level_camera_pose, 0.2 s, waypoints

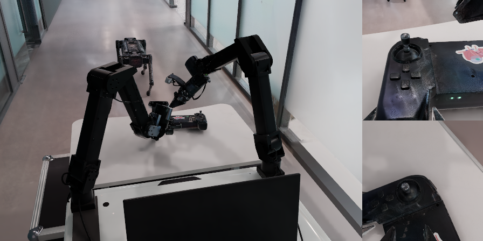R -34 634 1245, -68 73 5, 28 19 94, 22. L -84 689 1177, -2 42 91, 100 1 2, 40. Camera 722, 0 49 87, 100 0 0
R492659561432573505528519594022 L479672544498542591600501502040

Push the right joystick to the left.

R507659563466593514572516568022 L479672544498542591600501502028
